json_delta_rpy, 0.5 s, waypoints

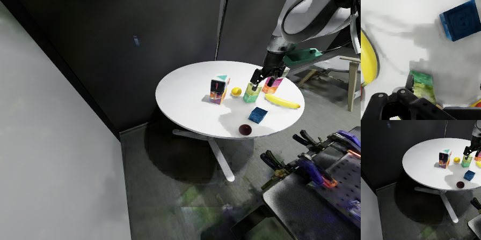R 511 -44 131, -2 1 -100, 13 99 0, 88. Camera 222 510 455, 65 -25 -71, -43 -90 -8

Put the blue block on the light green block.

{"arm": {"position": {"x": -58.8, "y": 39.3, "z": -15.0}, "rotation": {"roll": -0.5, "pitch": -0.6, "yaw": 17.5}}}
